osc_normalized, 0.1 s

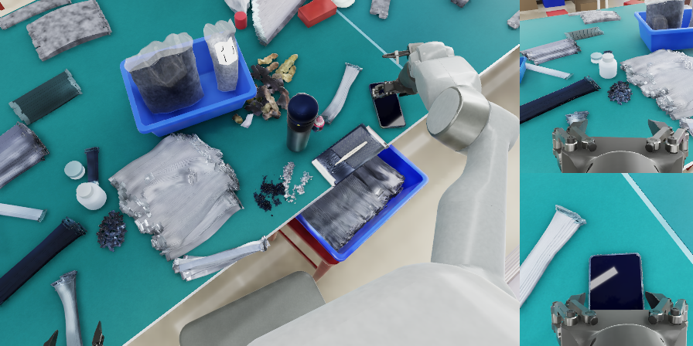R 590 -665 22, 31 -10 -94, -31 -95 0, 88. L 298 336 180, 78 -21 -58, -24 -97 2, 89. Camera 116 1 1051, 36 -17 -92, -42 -91 0

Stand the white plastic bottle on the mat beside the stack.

[-0.005, 0.005, 0.036, 0.000, 0.000, 0.000, -1.00, 0.000, 0.000, 0.000, 0.000, 0.000, 0.000, -1.00]
